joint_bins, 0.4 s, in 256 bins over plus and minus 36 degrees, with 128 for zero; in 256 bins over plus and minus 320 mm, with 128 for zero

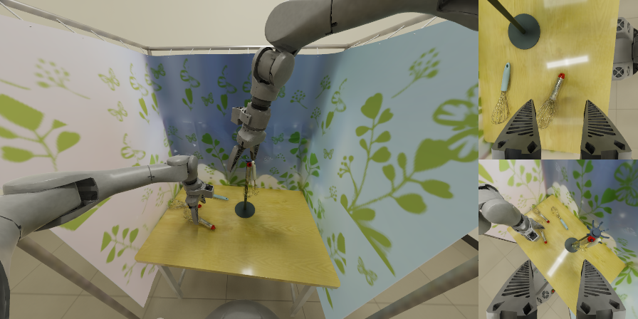R joints 92 -16 -129 -87 153 -62 -12, 515 11 487, 22 20 -96, 67 -74 0, 119. L joints -18 53 86 -100 6 42 -70, 544 236 151, 9 -1 -100, -99 8 -9, 119. Base. Camera 49 23 775, 87 0 -50, 0 -100 0

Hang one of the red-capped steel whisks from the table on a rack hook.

128 128 128 128 128 128 128 252 128 128 128 128 128 128 128 254 135 126 127
